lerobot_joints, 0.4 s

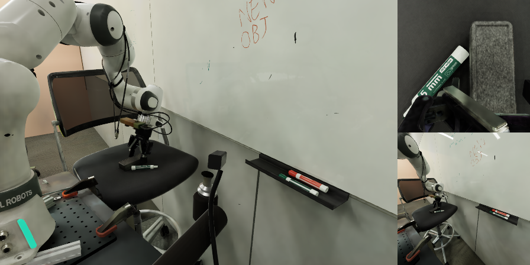R joints 28 53 2 -91 9 122 18, 474 318 -99, -42 -4 -91, -8 100 0, 80. Camera -7 -585 395, 66 67 -35, 71 -70 0
{"j1.pos": 28.3, "j2.pos": 53.3, "j3.pos": 1.6, "j4.pos": -91.0, "j5.pos": 9.4, "j6.pos": 121.6, "j7.pos": 18.2, "grip.pos": 90}

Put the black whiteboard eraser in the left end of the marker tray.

{"j1.pos": 28.0, "j2.pos": 53.3, "j3.pos": 1.9, "j4.pos": -91.0, "j5.pos": 9.3, "j6.pos": 121.4, "j7.pos": 18.2, "grip.pos": 90}
